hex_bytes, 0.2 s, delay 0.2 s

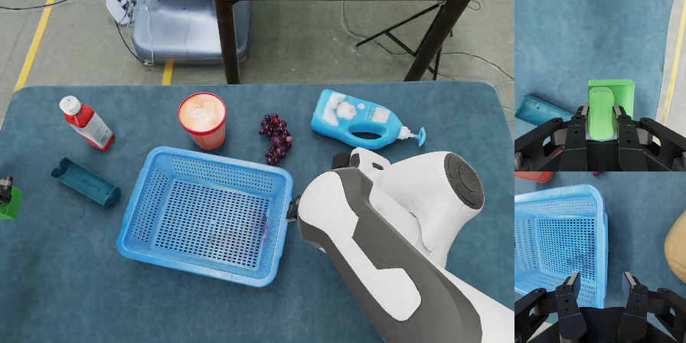R 70 666 175, -46 88 10, 86 47 -18, 50. L -538 639 219, -16 99 0, -99 -16 -5, 23. Camera 843, -3 92 38, 100 3 0

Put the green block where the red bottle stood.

8008008008008008006968017BF9A280B7F880CFEA
